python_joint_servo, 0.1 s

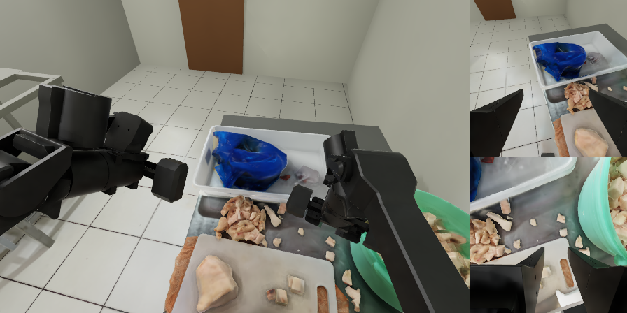R joints 17 121 117 -76 8 23, 435 -125 154, 22 -8 -97, -13 -99 6, 30. L joints -1 69 74 -44 1 -1, 354 223 293, 78 -2 -63, -1 -100 1, 86. Camera 143 -25 605, 65 28 -71, 40 -92 0
right.servo_j([0.297, 2.105, 2.045, -1.320, 0.145, 0.398])
right.gripper.move(0.030)
left.servo_j([-0.014, 1.213, 1.296, -0.763, 0.010, -0.010])
left.gripper.move(0.086)

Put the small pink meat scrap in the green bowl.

right.servo_j([0.390, 2.189, 2.036, -1.283, 0.106, 0.517])
right.gripper.move(0.032)
